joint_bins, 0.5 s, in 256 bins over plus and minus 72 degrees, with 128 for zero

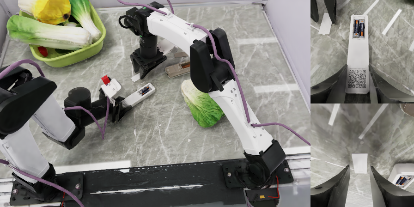R joints 35 150 138 -78 0 94, 394 19 18, 0 1 -100, -85 -53 -1, 36. L joints -32 105 13 73 23 7, 264 77 23, 54 -79 -29, -82 -57 0, 35. Camera -130 9 715, 48 -4 -87, -8 -100 0

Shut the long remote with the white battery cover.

128 129 128 128 128 128 101 128 127 128 125 128 128 59
